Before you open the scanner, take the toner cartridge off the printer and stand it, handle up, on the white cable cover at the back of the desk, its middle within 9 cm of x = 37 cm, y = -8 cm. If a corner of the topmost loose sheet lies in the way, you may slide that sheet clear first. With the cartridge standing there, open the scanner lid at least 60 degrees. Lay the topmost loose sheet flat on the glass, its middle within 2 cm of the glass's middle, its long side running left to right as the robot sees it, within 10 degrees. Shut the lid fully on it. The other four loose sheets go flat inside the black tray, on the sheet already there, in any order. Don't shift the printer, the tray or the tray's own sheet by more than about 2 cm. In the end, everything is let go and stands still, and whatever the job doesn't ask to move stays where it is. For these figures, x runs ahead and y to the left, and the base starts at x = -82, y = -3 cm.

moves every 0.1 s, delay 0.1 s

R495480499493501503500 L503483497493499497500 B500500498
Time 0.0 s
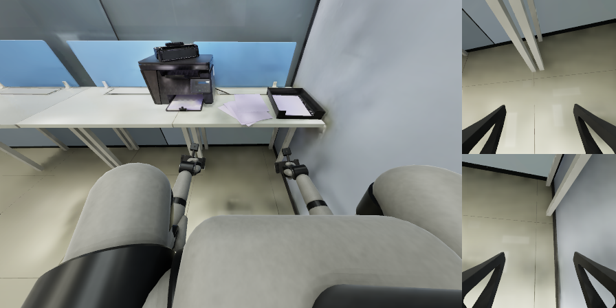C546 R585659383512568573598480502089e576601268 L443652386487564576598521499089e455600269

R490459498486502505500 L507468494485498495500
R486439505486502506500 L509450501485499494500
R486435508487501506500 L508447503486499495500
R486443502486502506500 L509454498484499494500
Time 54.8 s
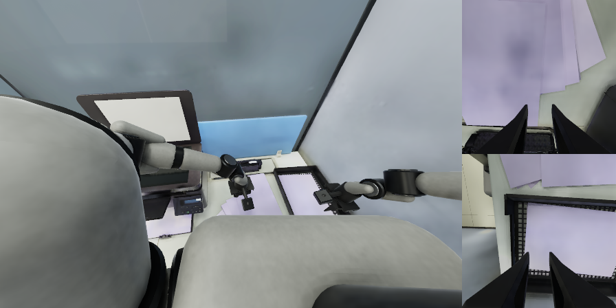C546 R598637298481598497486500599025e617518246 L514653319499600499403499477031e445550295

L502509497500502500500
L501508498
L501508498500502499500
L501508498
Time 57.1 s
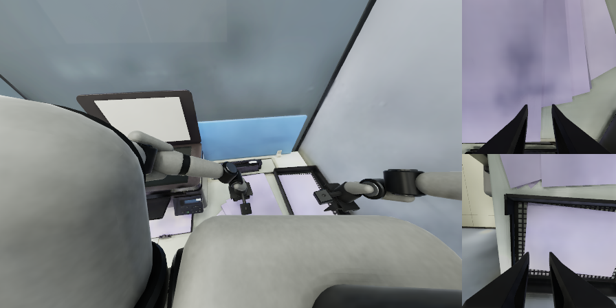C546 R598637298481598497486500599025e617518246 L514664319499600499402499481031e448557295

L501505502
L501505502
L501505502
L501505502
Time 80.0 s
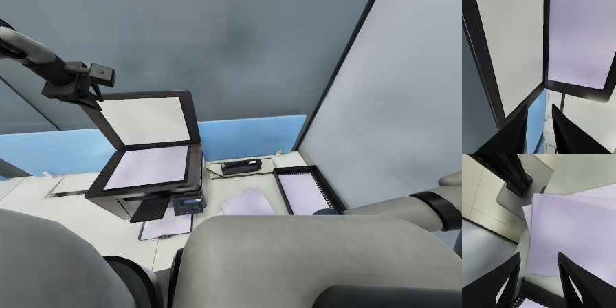C546 R544648267483598487444501583048e615540267 L401551344495590542512543410032e422504234

hold
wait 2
L499498515503501500500
L497496531507501500500
L498495537509501501500
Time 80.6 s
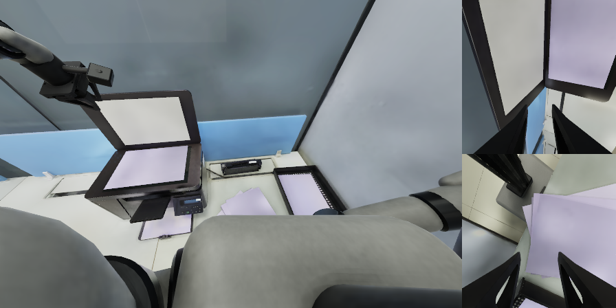C546 R544648267483598487444501583048e615540267 L399550346494590544513545411032e422505235

L503497538509502501500
L501496539509501501500
L499496537509501501500
L501505534506501500500
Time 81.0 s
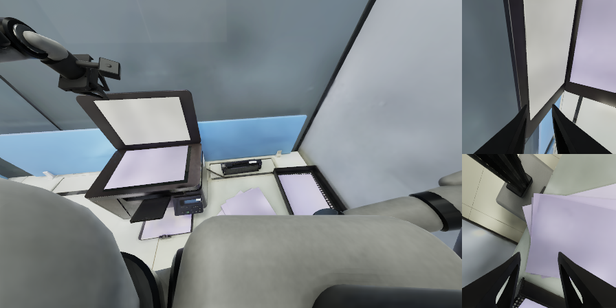C546 R544648267483598487444501583048e615540267 L398548361492583555512555417032e421506245

L500512532505501500500
L501520527503502500500
L502523522
L504515498
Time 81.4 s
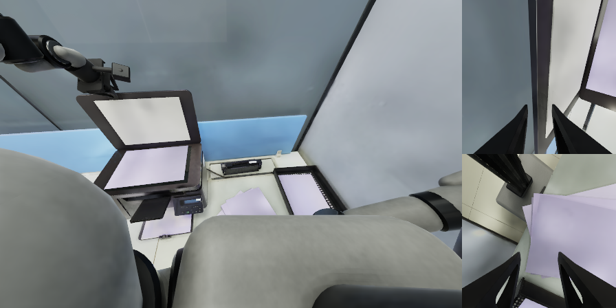C546 R544648267483598487444501583048e615540267 L397553371492580559511559420032e421509252

L507506477502501500500
L505499468
L504501467502499500500
L504502466503499500500
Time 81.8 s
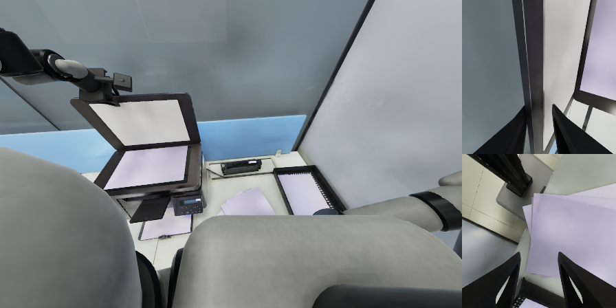C546 R544648267483598487444501583048e615540267 L399557364492579560509561421032e420508246

L504504467
L504506467502500499500
L505508466503500499500
L503509467
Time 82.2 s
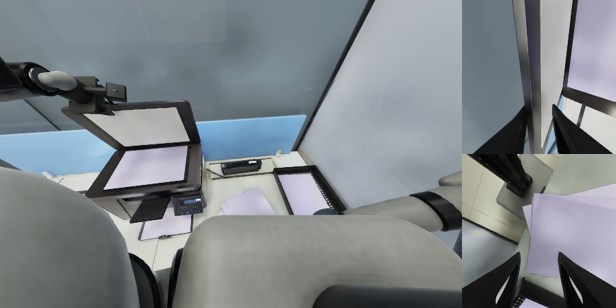C546 R544648267483598487444501583048e615540267 L401559350492578562510563423032e422506233

L503511469502500500500
L504512469503500500500
L505511471503500500500
L504514473503500500500
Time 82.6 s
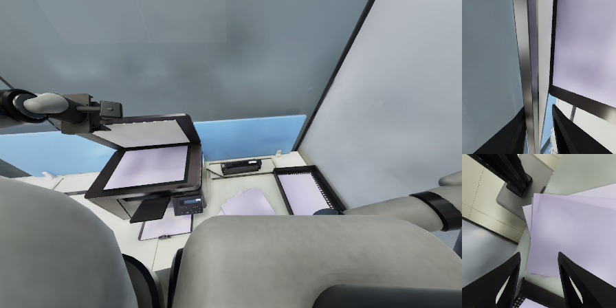C546 R544648267483598487444501583048e615540267 L402566337492577563511564424032e424506221

L505516474504500500500
L504518475503500500500
L504520478503501500500e508495490
L504522480504501500500e506494494
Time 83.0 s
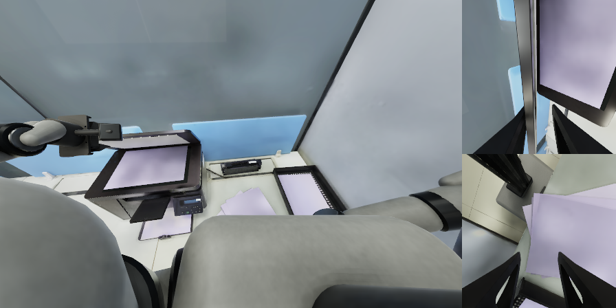C546 R544648267483598487444501583048e615540267 L403573327491575566510567426032e427506214

L504528479
L504531480501500500500
L505528484
L505527485
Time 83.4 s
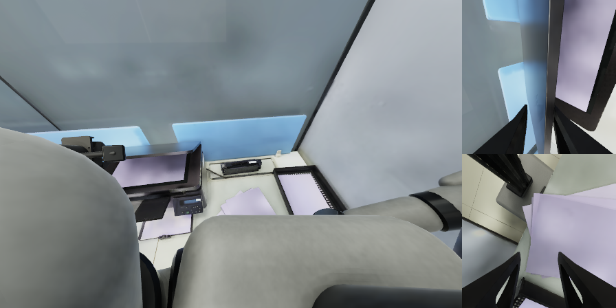C546 R544648267483598487444501583048e615540267 L404584319491572568509569428033e429505212

L504528488502500500500
L503530490503500500500
L503532490
L502529493502501500500
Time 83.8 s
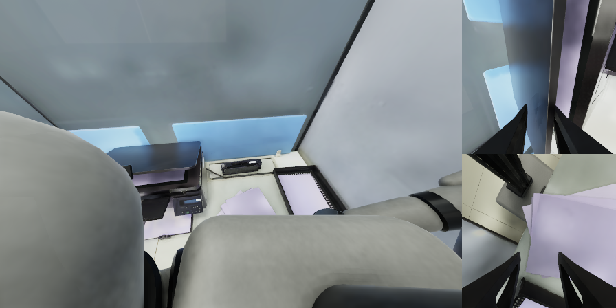C546 R544648267483598487444501583048e615540267 L405596313491571570510570430033e427506216

L502528496503501500500
L503530497
L503529498502500500500
R505513501501500500493 L503517496
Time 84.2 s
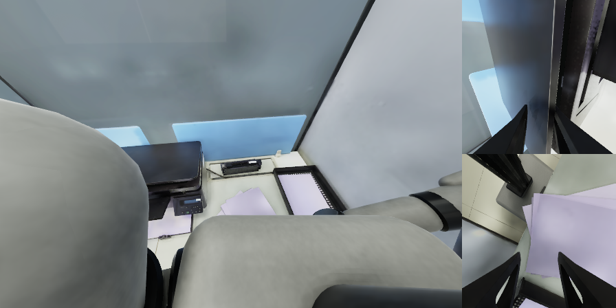C546 R544648267483598487444501583048e615540267 L405608310491569571509572431033e424509223

R511527501501500500493 L504507492
R515531501 L502500493
R511529500500499501492 L501498492
R510531501500499502492 L503498491
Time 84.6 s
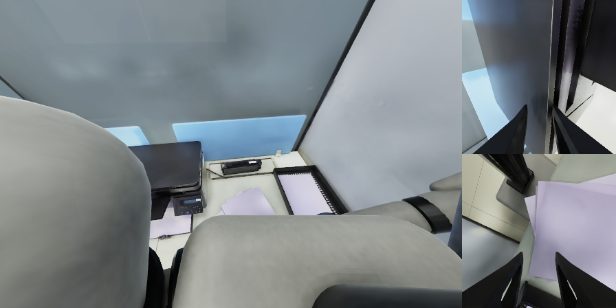C546 R548657267484598487444502583040e615544267 L406612307490569571509572431033e423510225

R511529501e500518498 L503498492
R506522500e500516498 L504489485
R501517498 L505481479
R504517498 L503480476
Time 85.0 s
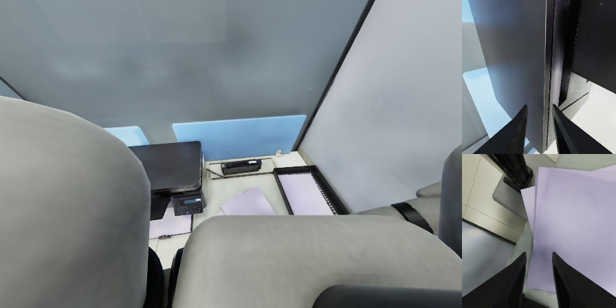C546 R551667268483598487444501583033e615551268 L407610302491569572509572432033e425508221

R501509501 L500488487
R498506501 L502490491e511501477
R499506502 L504489490e513502474
R499507502 L501485492
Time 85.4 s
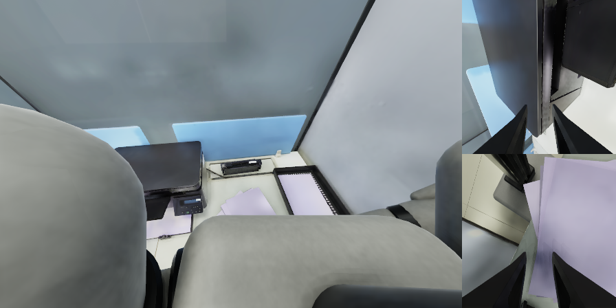C546 R552671267483598487444502583033e614553268 L408606295491570571510572431033e430506211

R498506502 L499487494
R498505502 L503490496
R499504501 L502491496
R499504502 L502492497
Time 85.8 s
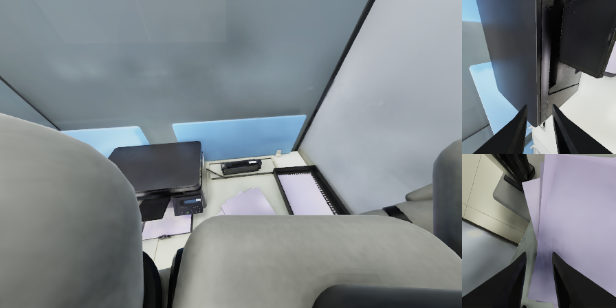C546 R552673267483598487444502583033e614555268 L407603291490569571510572431033e435506204

R500504502 L502492498
R500504502 L502492498e508504486
R499503502 L501493499e507504487
R498502502 L501495500
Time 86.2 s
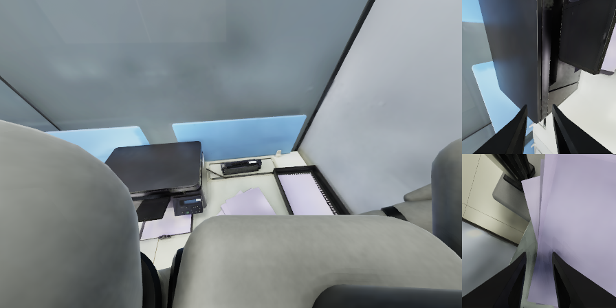C546 R552674267483598487444502583033e613556268 L408601289490569572509572432033e437506201

R499501502 L501498500
R500501502 L502498501
L502498501
L501498501
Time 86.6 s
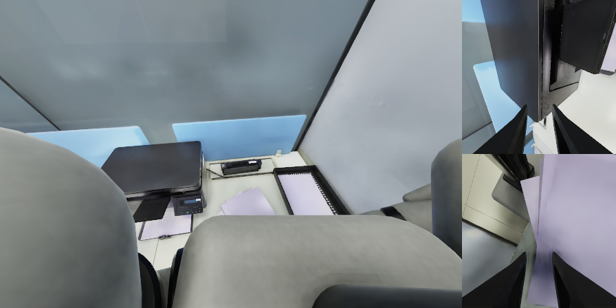C546 R552674268483598487444501583033e613556268 L408600289490569572509573432033e438507199

L501499501
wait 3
R500501500
R499503500
R499504499
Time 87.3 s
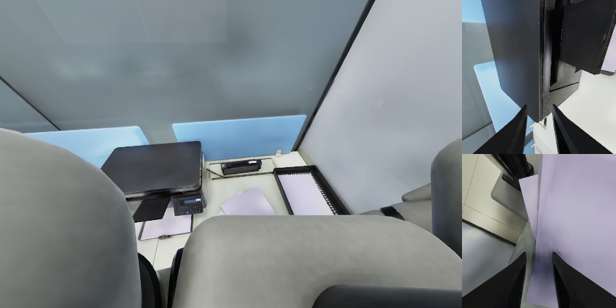C546 R552675268483598487444501583033e613557269 L408600289490569572509573432033e438507199

R500504499
R501504500
R501504500
R500500500
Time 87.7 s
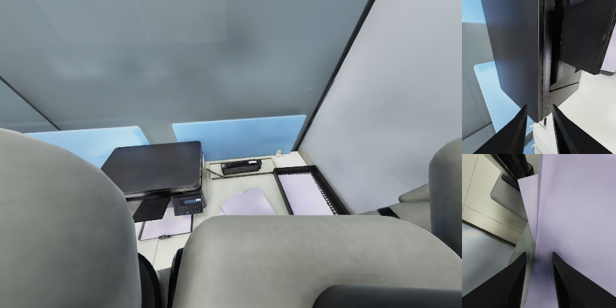C546 R552676268482598487443501582033e613558269 L408600289490569572509573432033e438507199

R500500500
R500499500
R500498500
R501497500
R501496499
R502497499
R500496499
R501496499
R501497499
